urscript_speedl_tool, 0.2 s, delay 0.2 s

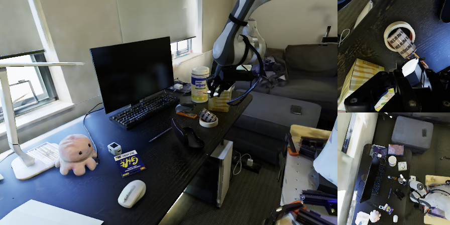R 200 352 862, -20 93 30, -97 -14 -21, 29. Camera 521, -3 45 89, 100 6 0

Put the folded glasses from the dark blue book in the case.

speedl(in_tool([0.086, 0.067, -0.002, -0.04, 0.03, -0.07]), a=5)
rq_move(199)
